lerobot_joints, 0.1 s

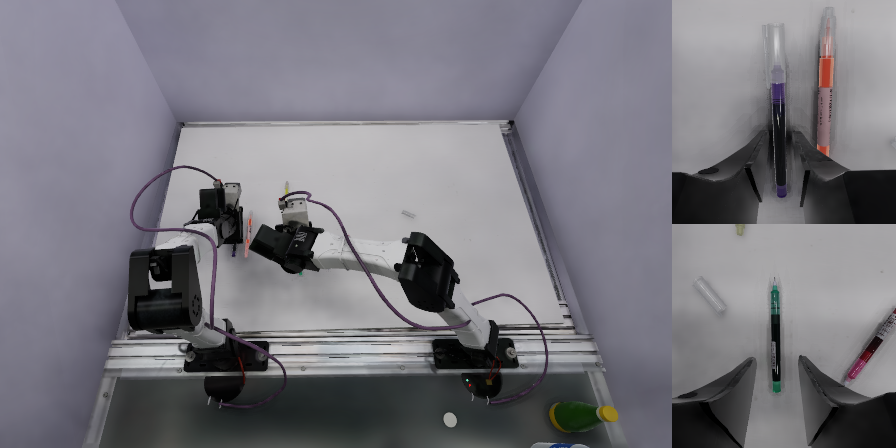R joints 69 128 106 -45 40 54, 257 135 74, 69 6 -72, 10 -99 2, 37. L joints 4 87 40 -9 2 3, 329 324 20, 57 0 -82, 1 -100 0, 23. Camera -167 45 951, 49 -1 -87, -1 -100 0
{"right_j1.pos": 69.1, "right_j2.pos": 128.0, "right_j3.pos": 106.5, "right_j4.pos": -45.1, "right_j5.pos": 39.6, "right_j6.pos": 54.2, "right_grip.pos": 43, "left_j1.pos": 3.7, "left_j2.pos": 86.5, "left_j3.pos": 40.3, "left_j4.pos": -8.8, "left_j5.pos": 1.9, "left_j6.pos": 3.0, "left_grip.pos": 26}

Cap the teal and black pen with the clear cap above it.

{"right_j1.pos": 69.0, "right_j2.pos": 127.7, "right_j3.pos": 106.4, "right_j4.pos": -44.8, "right_j5.pos": 39.2, "right_j6.pos": 54.0, "right_grip.pos": 42, "left_j1.pos": 3.6, "left_j2.pos": 85.1, "left_j3.pos": 41.7, "left_j4.pos": -11.6, "left_j5.pos": 1.9, "left_j6.pos": 3.0, "left_grip.pos": 27}
